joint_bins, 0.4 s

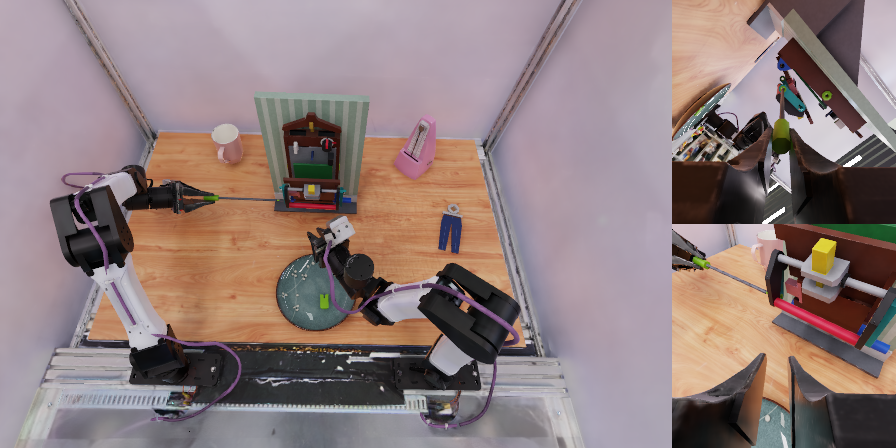R joints 53 92 25 68 18 1, 297 -9 157, 83 56 1, 56 -83 -1, 19. L joints 21 126 86 -47 69 -44, 416 281 122, 34 -87 -36, 71 -1 70, 15. Camera -120 -49 917, 50 -1 -86, 1 -100 2

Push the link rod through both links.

128 128 128 128 128 128 60 124 123 120 142 128 118 0
